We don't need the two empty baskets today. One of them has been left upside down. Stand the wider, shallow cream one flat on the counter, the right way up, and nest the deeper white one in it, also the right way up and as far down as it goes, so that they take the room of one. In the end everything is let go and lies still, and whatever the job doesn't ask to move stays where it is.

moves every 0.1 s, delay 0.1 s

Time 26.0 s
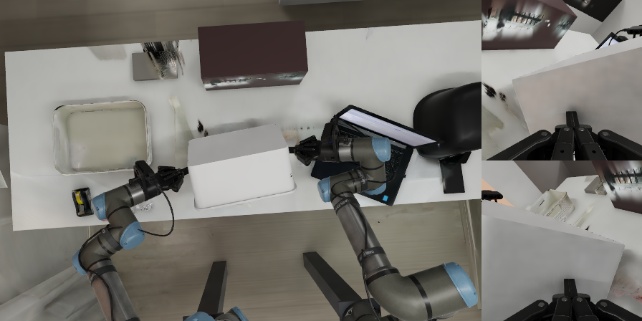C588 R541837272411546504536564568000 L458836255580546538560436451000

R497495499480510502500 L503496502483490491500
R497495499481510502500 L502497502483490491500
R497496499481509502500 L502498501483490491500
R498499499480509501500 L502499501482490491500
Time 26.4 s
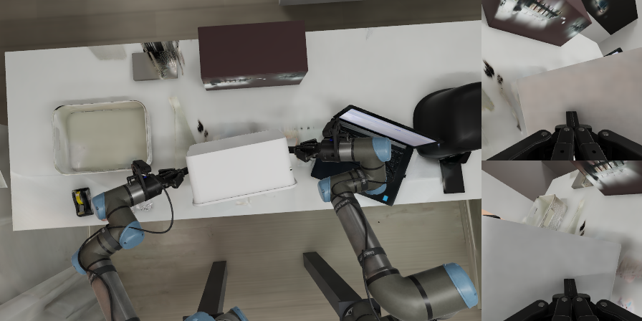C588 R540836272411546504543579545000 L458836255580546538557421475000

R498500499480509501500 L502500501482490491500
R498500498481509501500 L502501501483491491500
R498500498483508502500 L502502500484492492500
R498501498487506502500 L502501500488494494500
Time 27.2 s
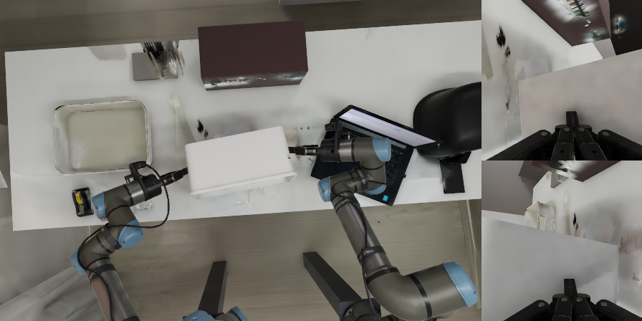C588 R541837272411546504546588512000 L458837255580546538547412506000

R497497499 L503498500
R497497499 L503498500
R497497499 L502498501
R497497499 L502498501
R498498498494503501500 L502500500494497496500
R499500498487507501500 L501502500487493493500
R499503498481509502500 L501504500482490491500
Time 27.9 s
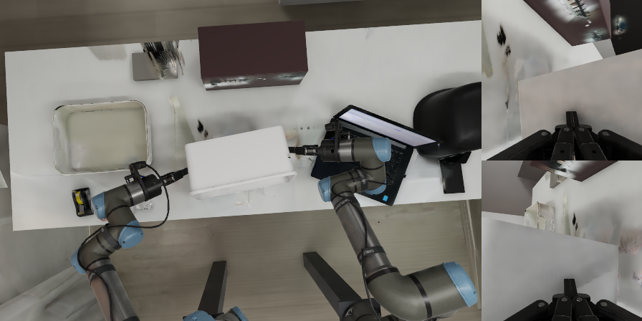C588 R541837272411546504546589504000 L458837255581545538544411514000

R499504498481509502500 L501504500483490491500
R499505498481509502500 L502506499483490492500
R499505497481510501500 L502507499483490491500
R499507497480509501500 L502508499482490491500
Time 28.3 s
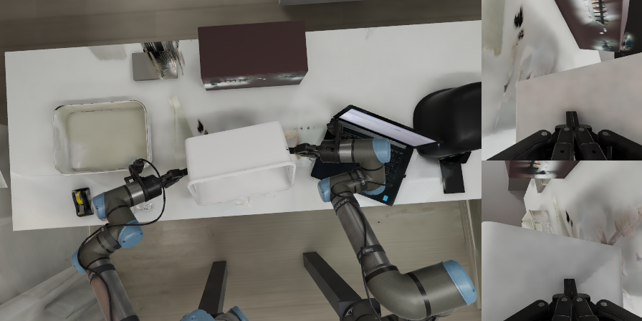C588 R541839271411545504543587477000 L458839254580546538531413538000

R499508497480509501500 L502508498483491491500
R498509497481509501500 L502509498482490491500
R499509497481510501500 L502509498483490492500
R499510497481510501500 L502510499482490491500
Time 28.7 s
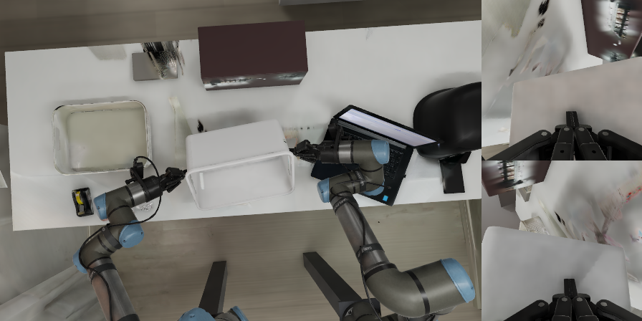C588 R541842271411546504539580454000 L458842254581545538518420557000

R498510497481509501500 L502510498483490491500
R498511497481509501500 L502512498482490491500
R498512497481509501500 L502512498483490492500
R498513496481510501500 L502513498483491492500
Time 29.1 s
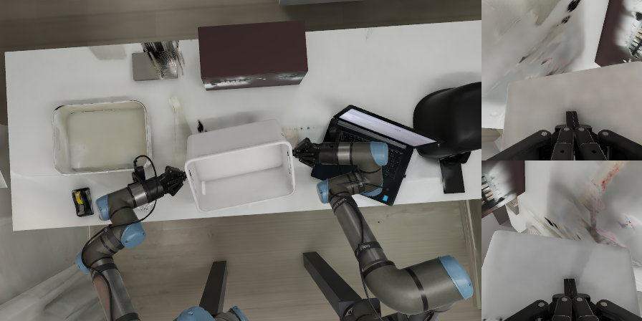C588 R541846270411546504530564429000 L459846253580546538500436577000

R498513496481509501500 L502513498483490491500
R498513496481509501500 L502514498483490491500
R498514496481509501500 L502514498482490491500
R499514496481510500500 L501515497482490493500
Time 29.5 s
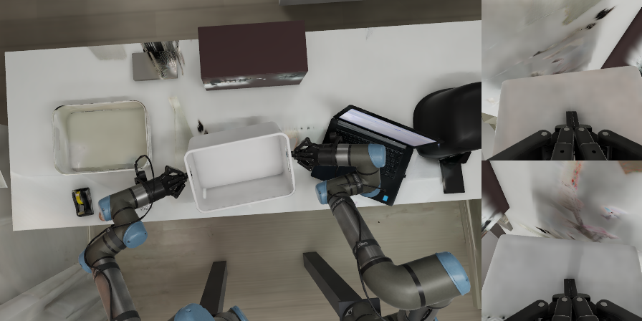C588 R541851269411546504521548415000 L459850252581545538486452586000

R499515496481510500500 L501515497482489493500
R499515497482511499500 L501516497483488495500
R499517496482511498500 L501516498483488495500
R499511497489508498500 L501511499489493497500
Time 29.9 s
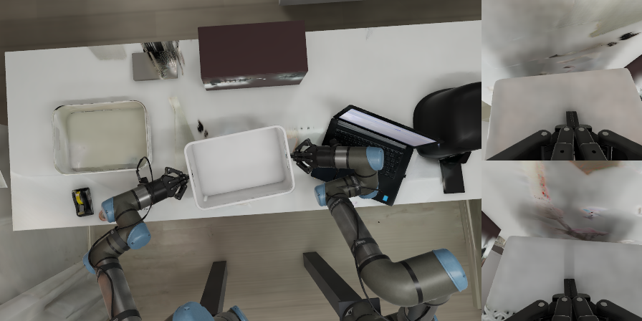C588 R542857268413548505507524403000 L459857251578548539469476592000

R499511497490508497500 L501510499489493498500
R499511498490509497500 L501512498489492499500
R499510498490508497500 L501511498489491499500
R499507499495505497500 L502509499494494501500
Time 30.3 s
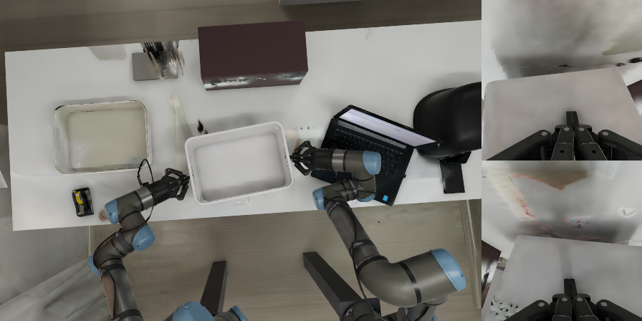C588 R542862267415552508498511401000 L459861250576552540460488591000

R499507499498503496500 L502509500497496503500
R499509499499504495500 L501511500497496504500
R499508499499503496500 L501510500498496503500
R499507499500503496500 L501508500498497503500
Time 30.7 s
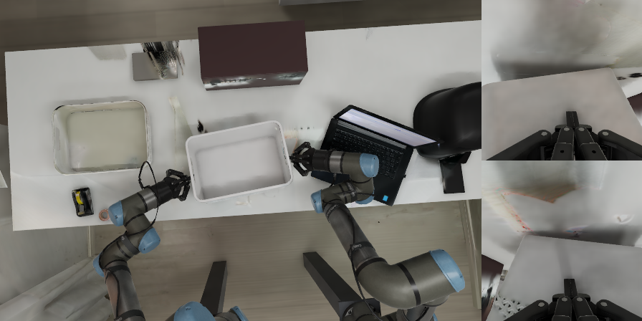C588 R542866267419558511492508401000 L459865250571557542454492589000

R499506499499502497500 L502508500498497503500
R499506499499503497500 L501507500498498503500
R498503500 L501505500498498502500
R498503500 L501505500
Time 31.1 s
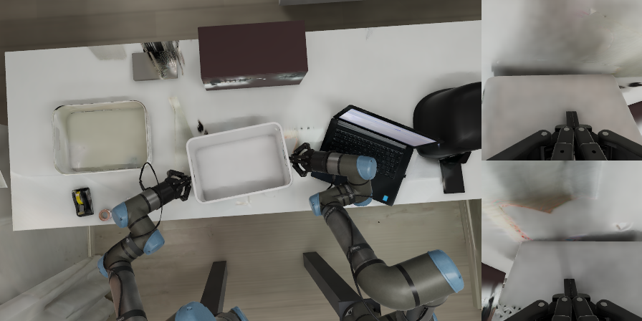C588 R542868267421561512490507401000 L459868250567560542452492587000

R499502500 L502505500
R499503500 L502505500
R500503500 L501504500
R500503500 L500504500
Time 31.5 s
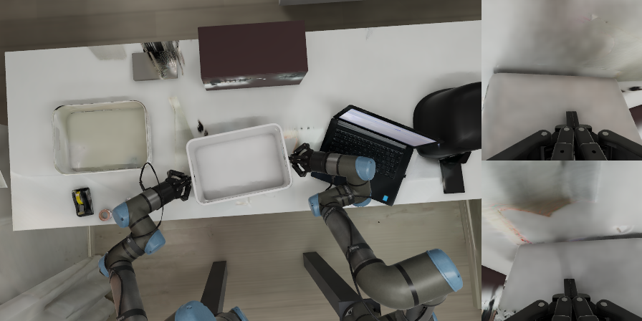C588 R542870267422561513489507401000 L458869250567561542452492587000

R500502500 L500503500
R502501500 L499502500
R503500501 L498500500
R504500501 L497500500
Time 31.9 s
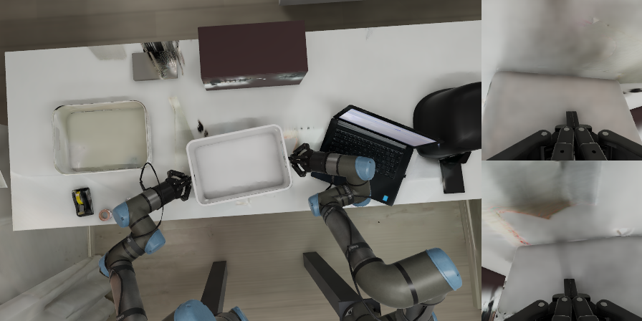C588 R542870267421561513490507401000 L458870250567561542452492587000

R504500502 L496500500
R504500502 L496500500
R504500502 L496500500
R504499502 L496500500
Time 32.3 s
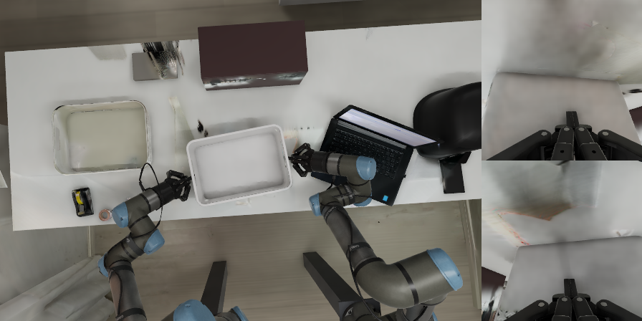C588 R543870267421561512490507401000 L458870249567561542452493587000

R504499501 L496499500
R505499501 L495499500
R505499502 L495499500
R505499502 L495499501
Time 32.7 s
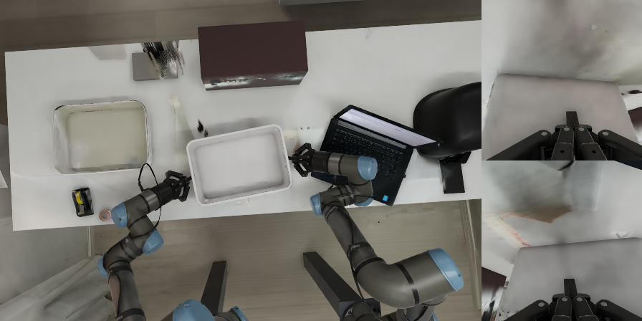C588 R545871267422561512490507401000 L457870249567561542452493587000

R504499502 L496499501
R503499501 L496499501
R503499501 L497500500
R502499501 L498500501
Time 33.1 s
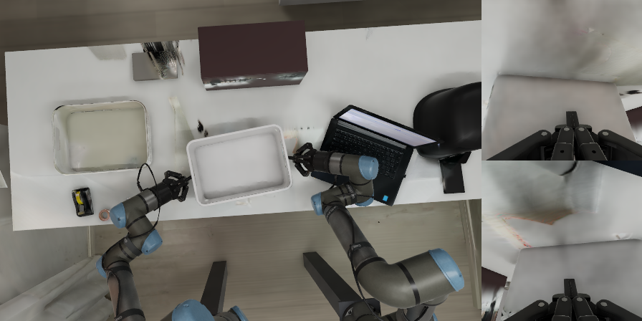C588 R545871267422561512490507401000 L456870249567561542452493587000

R502498501
R501498501
R501499501
hold
hold
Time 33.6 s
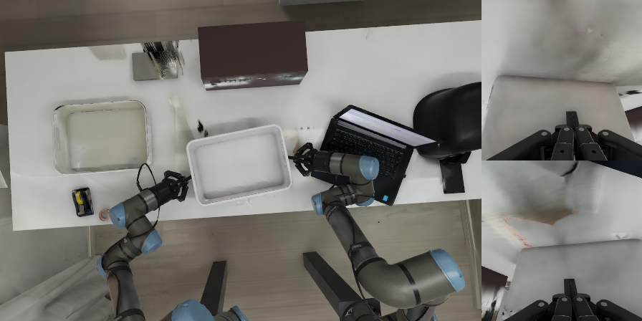C588 R546870267421561513490507401000 L455870249567561542452493587000

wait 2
R501498500 L499496495
R502495500 L498493490500500501500
R503493499 L498490485499501502500
R503492499 L499491485499501503500
R503492499 L499491485499501503500
R503492499 L499491485499500503500
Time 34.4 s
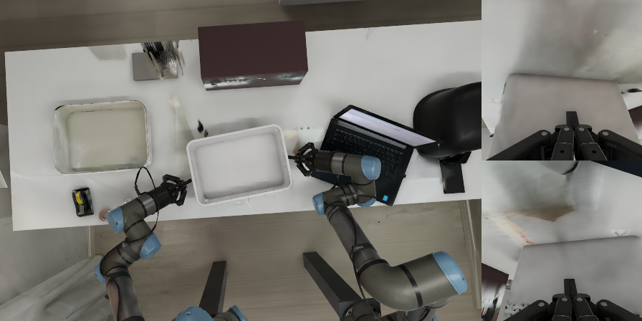C588 R547868267421561513490507401000 L454867244565563541453492588000

R504492499 L499490486499501503500
R503494499 L500492488
R503494499 L499492488499501502500
R502494498 L499492486499500502500
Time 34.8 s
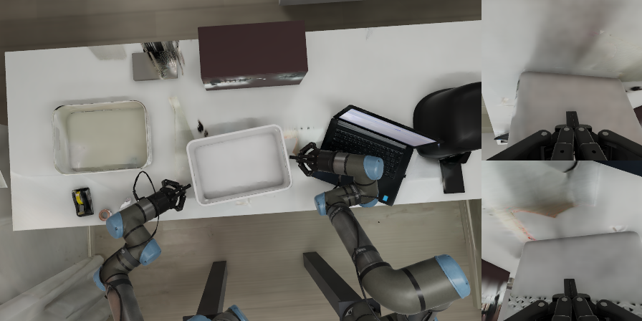C588 R548865267421561513490507401000 L454864240564566540454492588000

R503493498 L499490485499501503500
R503493499 L499491485499501503500
R504493499 L499491486499501503500
R503492499 L499491485
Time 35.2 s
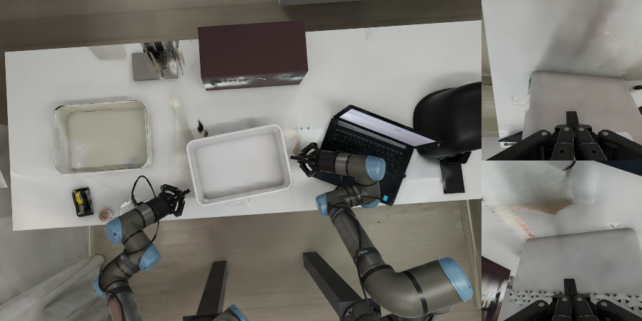C588 R549863267421561513490507401000 L453860235562569538455491589000

R503492498 L499490485499501503500
R502494499 L499492487
R503494498 L501492488499501503500
R503493499 L502491488499500502500
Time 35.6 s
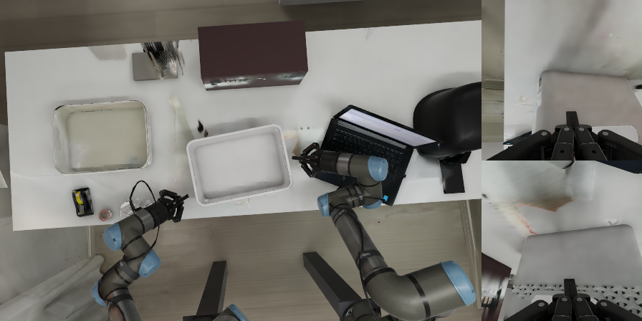C588 R550861267422561513490507401000 L453857230560571537456491589000

R503491498 L503489487499501503500
R503493499 L502489487499501503500
R503492498 L503489487499501504500
R504493498 L502489487499500503500
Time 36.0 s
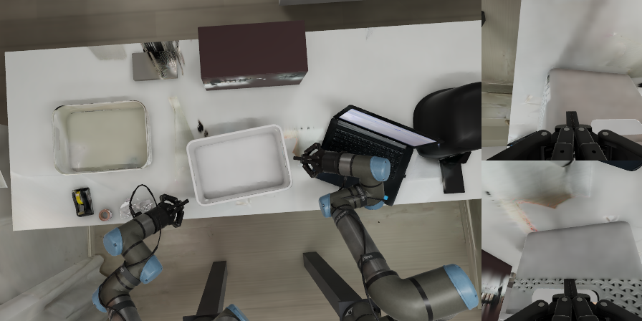C588 R551858266421561513490507401000 L453853226557574536457490590000

R503492498 L503489487499501503500
R503494499 L502492489
R502494499 L506491492498501504540
R503493498 L509491495498501505540
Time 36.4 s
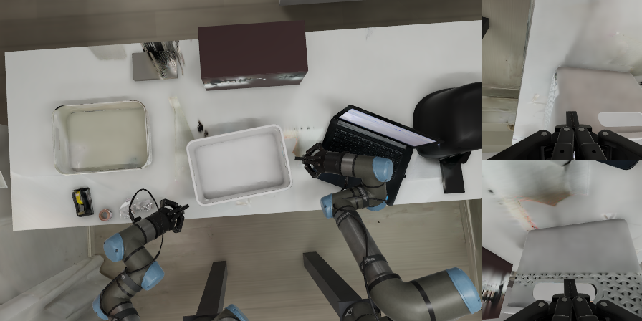C588 R552856266421561513490507401000 L454850222555576535458489590002

R503492498 L512488496498501506540
R504492498 L511488497499502506540
R503492498 L511487497498501506531
R503491498 L512487496498502506519
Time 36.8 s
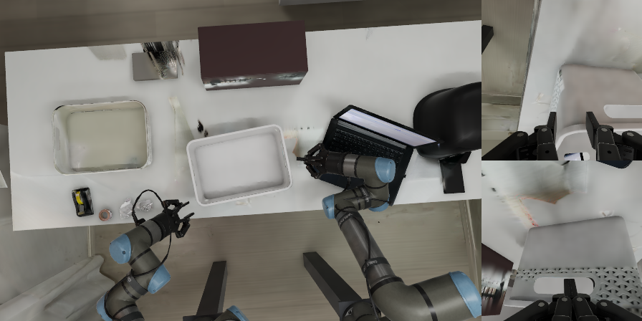C588 R553853265421561513490507401000 L458846221550581531461489591050

R503492497 L510488496498501505506
R503493498 L512490499498501504500
R503494497 L512491502498501504500
R503493498 L514490503499502505500
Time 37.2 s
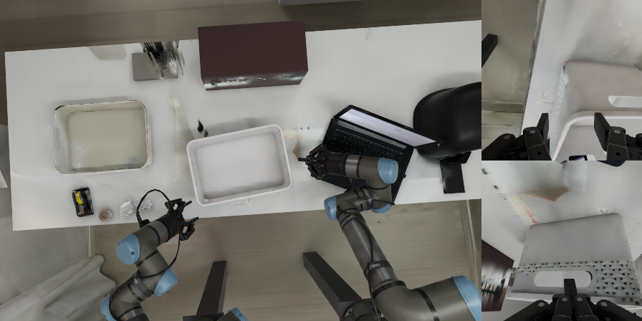C588 R554850265421561513490507401000 L462843220545584528462489592057

R503492498 L513490503499502505500
R503493498 L514490502499501505500
R503492498 L514490503498501505500
R503493497 L514490502499501505500
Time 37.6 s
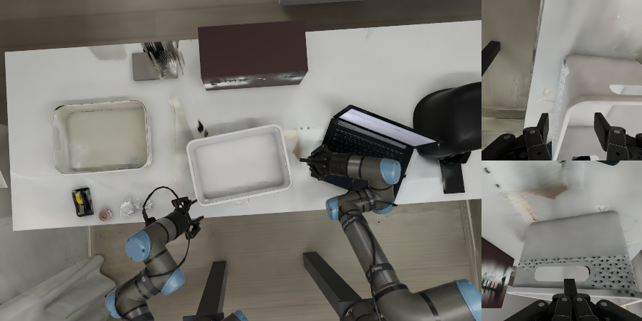C588 R555848264421561513490507401000 L466840221541587527464489593057

R503494498 L512491503499501504500
R503494498 L512492502499501503500
R503493498 L512491503499501504500
R503492497 L514491503498501504500
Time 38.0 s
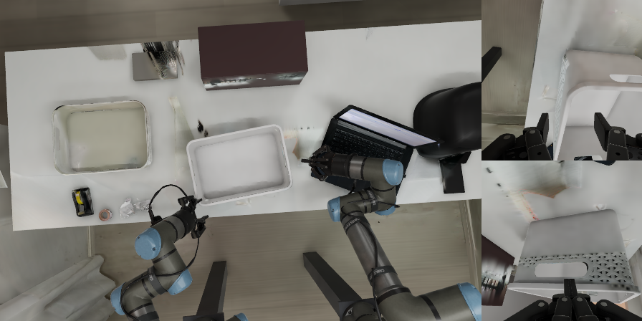C588 R556846263421561513490507401000 L470837222537590525466488593057

R503493497 L514491503498501505500
R503493497 L514491503498501505500
R503493498 L514492502499502505500
R503493497 L514491503499501504500
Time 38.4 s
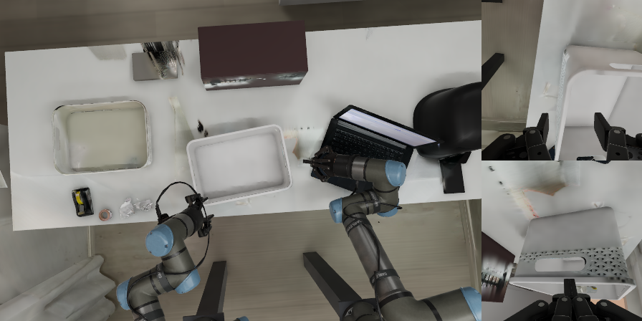C588 R557843263421561513490507401000 L476833223531592522468488594057

R502495498 L512492502499501503500
R502494497 L512492502498501504500
R502494497 L512493502498501504500
R503492497 L514491503498501505500
